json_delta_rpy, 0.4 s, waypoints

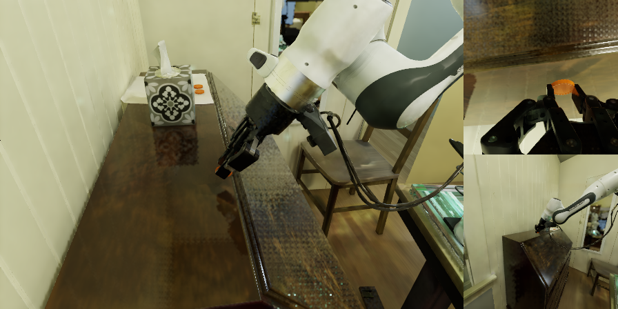R 688 151 434, 57 1 -82, -2 100 0, 31. Camera 643 598 744, 6 -84 -54, -100 -7 0

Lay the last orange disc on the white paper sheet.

{"arm": {"position": {"x": 26.9, "y": -146.2, "z": 2.8}, "rotation": {"roll": 0.0, "pitch": -0.1, "yaw": 0.0}, "grip": 0.00}}
